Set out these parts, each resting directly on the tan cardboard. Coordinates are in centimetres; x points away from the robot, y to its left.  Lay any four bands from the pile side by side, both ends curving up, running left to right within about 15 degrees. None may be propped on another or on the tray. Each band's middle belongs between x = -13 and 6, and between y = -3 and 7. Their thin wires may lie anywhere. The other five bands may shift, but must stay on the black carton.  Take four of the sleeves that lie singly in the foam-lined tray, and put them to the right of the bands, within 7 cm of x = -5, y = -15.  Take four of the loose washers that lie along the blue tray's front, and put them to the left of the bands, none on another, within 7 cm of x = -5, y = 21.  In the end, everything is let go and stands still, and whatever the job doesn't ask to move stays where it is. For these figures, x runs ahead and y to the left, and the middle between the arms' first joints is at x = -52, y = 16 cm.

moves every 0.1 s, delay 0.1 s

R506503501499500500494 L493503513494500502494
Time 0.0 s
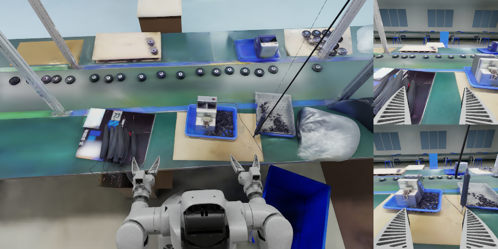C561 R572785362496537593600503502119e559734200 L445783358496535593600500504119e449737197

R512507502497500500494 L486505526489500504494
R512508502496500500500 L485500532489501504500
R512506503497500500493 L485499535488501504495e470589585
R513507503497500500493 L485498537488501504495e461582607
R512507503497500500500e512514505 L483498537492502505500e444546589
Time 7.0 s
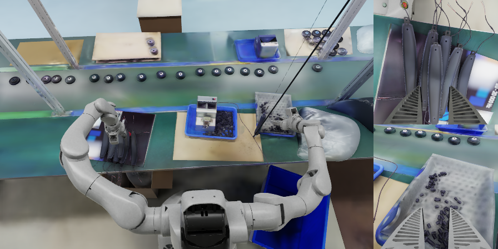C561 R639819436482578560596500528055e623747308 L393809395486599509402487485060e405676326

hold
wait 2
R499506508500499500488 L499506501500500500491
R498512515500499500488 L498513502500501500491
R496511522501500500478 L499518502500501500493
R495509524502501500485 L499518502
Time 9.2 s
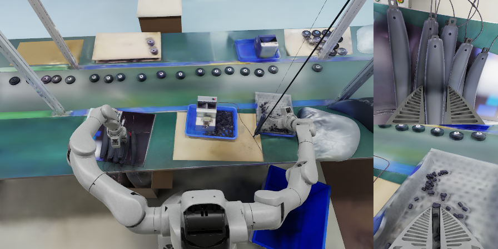C561 R637830444482578560596500529014e614749319 L391824397485598510402487486048e407685331

R500501500 L500501502
R501501500500500500491 L500501501500500500485
R501501500500500500491 L500501501500500500485
L501501500500500500493
L501500500500500500493
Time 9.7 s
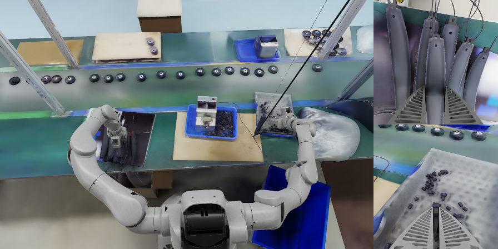C561 R637830444482578560596500529009e614749319 L391825397485598510402487486040e408685331

L500500500500500500493
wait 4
R500497500 L501496500
R500495500 L501491500
R501488494 L508480499500498499490
R503483489 L515471498501496498490
R505484484 L526479498502494498504
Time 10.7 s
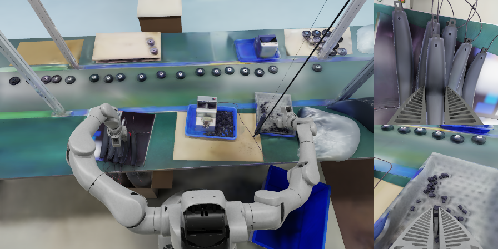C561 R637825444482577561595500530009e617748316 L394818397486598510402487484040e407683330

R505487483 L534492498502491498500
R505488482 L537500498502490498500
R504492486 L524500499502493498490e495502496
R502497483 L525500499502493498490e494503495
R499498478 L531502496502491497504
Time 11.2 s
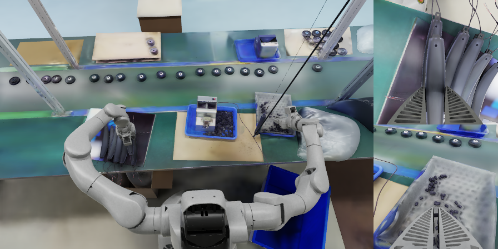C561 R638818438482577561596499529009e623747308 L409816397487598512405491470040e405680327

R498501472 L538503495502490497500
R499505477 L526501497501493498500
R498505477498499500491 L526501498501493498490
R497500476 L532501497501491498490
R497502472 L539502496502490498504
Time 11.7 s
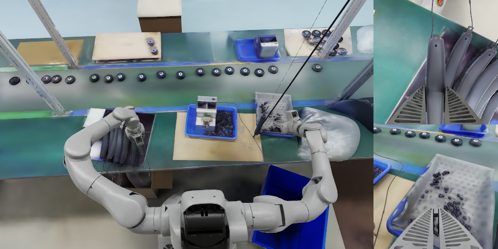C561 R637817429481577561595500530009e628746298 L423817397489599513410496457040e405681327

R497506477 L527502497501493498500
R496507476498499500491e502503481 L527502497501493498500e502505504
R495501476e501504479 L531501497501491498490
R493507469 L538504493501490497490
R494511475497499500491 L526503495501494498504
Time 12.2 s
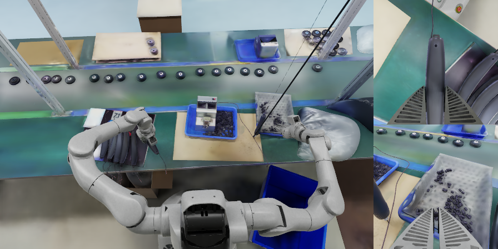C561 R636814420481576562595499531009e631746288 L439817396491599514418500443040e407682330

R493510476 L526502496501494498500
R493502478 L532502497501491498500
R492505473 L538502496501490497490
R493508477 L527503495500493498490
R491508481498499501491 L526503495500493498504
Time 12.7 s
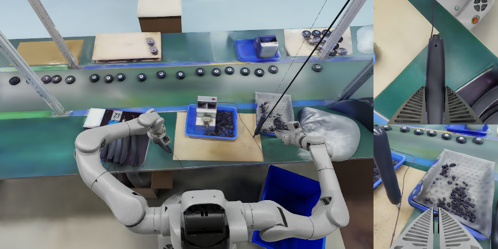C561 R634815410480577561595499532009e632746278 L455818396493599515426505432040e412683334

R489504483 L533502496501491498500
R486504482e495508485 L538503495501491497500
R491505485e495507489 L527503496500494498490
R490505488499499500491 L526503496500493498490e518502510
R488504490 L532503496501491498504
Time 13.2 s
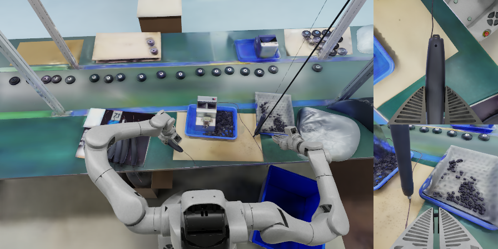C561 R629816403479577560594500534009e631748272 L469818395494599516437509423040e419685339

R485504489 L537502498502490498500
R490503491 L527503496501494498500
R487504493 L526503495500494498490
R482505495499499500491 L532503495500491497490
R477505496 L537503496501490497504
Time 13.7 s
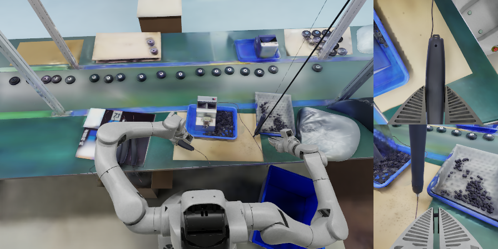C561 R621817400479577560594499535009e629750268 L487818395497598518451514414040e429688345

R483505496 L525504496500493498500
R483504498 L525504496500493498500
R479505499500499501491 L531503497501491498490
R475506499 L537504495501490497490
R482504500 L526504495500493498504
